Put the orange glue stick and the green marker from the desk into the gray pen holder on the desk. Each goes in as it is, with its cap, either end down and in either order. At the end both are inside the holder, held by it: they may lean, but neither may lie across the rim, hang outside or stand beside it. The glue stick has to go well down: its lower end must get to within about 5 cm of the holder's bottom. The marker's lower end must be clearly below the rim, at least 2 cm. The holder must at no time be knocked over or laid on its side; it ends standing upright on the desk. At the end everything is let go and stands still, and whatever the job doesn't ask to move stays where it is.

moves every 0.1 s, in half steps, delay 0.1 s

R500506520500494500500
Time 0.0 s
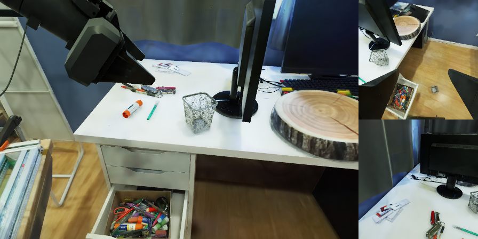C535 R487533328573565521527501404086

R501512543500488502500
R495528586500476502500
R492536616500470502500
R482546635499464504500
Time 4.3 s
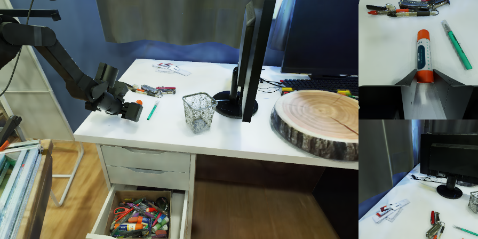C535 R451620429526572564592502460023

R551414509485470461490
R581398514474456441490
R593400514468448429490
R600408508462444428490
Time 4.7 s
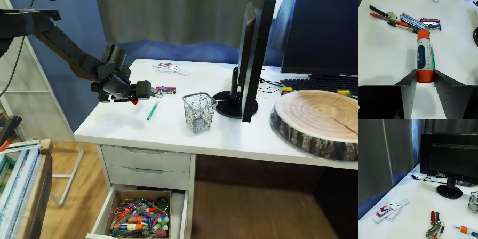C535 R462604431533572562594471484023

R600412499460444430490
R597416491455444431490
R594420486453446433490
R594426476449446434490
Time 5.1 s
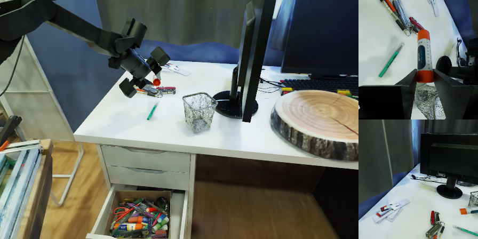C535 R482587431542571557567434533023

R590428471448446436490
R586434462444446437490
R585436458442446439490
R582442452439446440490
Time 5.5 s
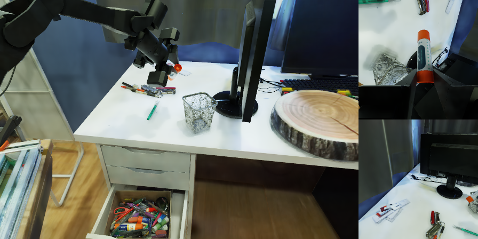C535 R500573425551570550516435574023

R576448449437446444490
R571468446438450450490
R566480449441454455490
R540502467462470471490
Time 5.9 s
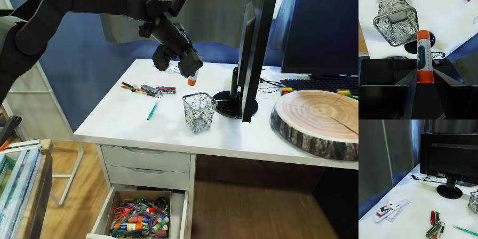C535 R515565415559569542466474591023

R519516483482486487490
R502514498496496497490
hold
hold
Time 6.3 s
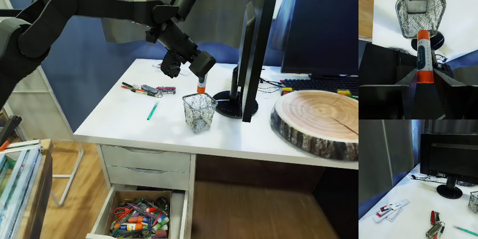C535 R519567412561569539455489589023

hold
R501518508501500496490
R501538516
R501576516499500496490
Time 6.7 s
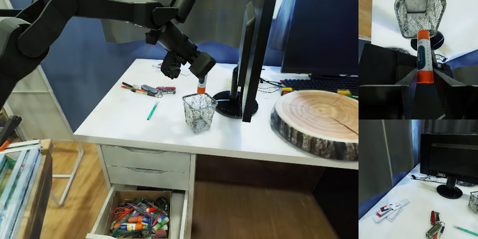C535 R519569413562568540455489588023

R503598509
R501596504
R502578500
R502554502
